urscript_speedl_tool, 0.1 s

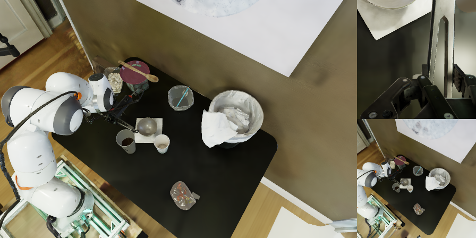R -324 1182 612, 10 99 -14, -49 -8 -87, 37. Camera 1291, 2 88 47, 100 -2 0

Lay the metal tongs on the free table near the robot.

speedl(in_tool([-0.116, 0.063, 0.054, 0.03, -0.01, 0.04]), a=5)
rq_move(255)
